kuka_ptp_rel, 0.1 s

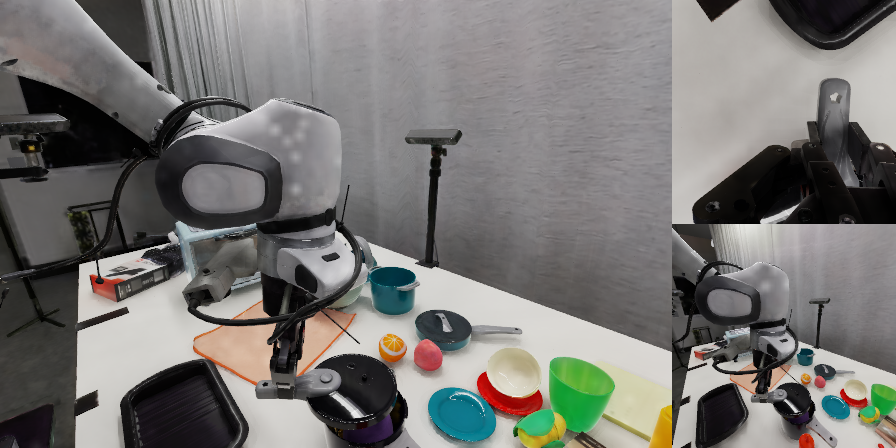R joints -18 14 1 -122 4 128 17, 508 -143 129, -13 10 -99, 60 80 0, 26. Camera 370 -485 452, 54 79 -29, 81 -58 -7

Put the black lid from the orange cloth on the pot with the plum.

PTP_REL {A1 -0.11, A2 0.29, A3 -0.12, A4 0.43, A5 -0.03, A6 -0.15, A7 -0.21}
GRIP(0.4)
